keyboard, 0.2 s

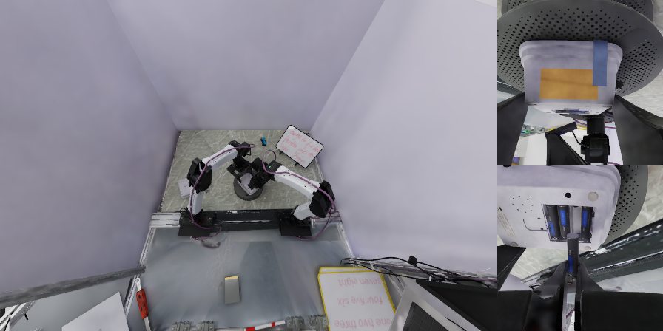R 49 827 333, -23 96 13, 66 25 -71, 9. L 2 851 407, 14 98 -16, 74 1 67, 84. Camera 972, 3 87 50, 100 -3 0

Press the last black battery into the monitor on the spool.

R> x9 L> x41
